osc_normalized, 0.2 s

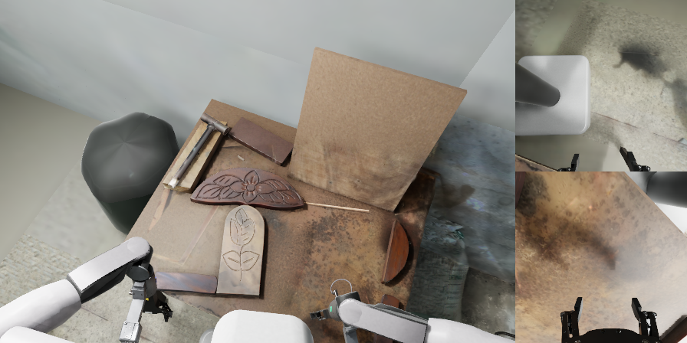R 226 -200 62, 15 6 -99, -29 96 1, 70. L 176 316 112, -37 1 -93, 1 100 0, 70. Camera 27 33 1292, 48 0 -88, 5 -100 2

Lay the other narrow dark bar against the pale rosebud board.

[-0.056, -0.343, -0.007, -0.018, 0.064, -0.256, -1.00, 0.000, 0.000, 0.000, 0.000, 0.000, 0.000, -1.00]
